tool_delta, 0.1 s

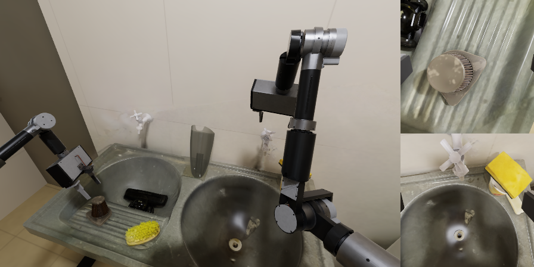R 243 319 538, 21 87 45, 91 0 -42, 82. L -425 596 497, 41 89 -16, 8 -22 -97, 82. Base. Camera 704, 0 56 83, 100 0 0

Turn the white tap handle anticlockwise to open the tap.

R500500500500500500500 L500500500500500500501 B509494504
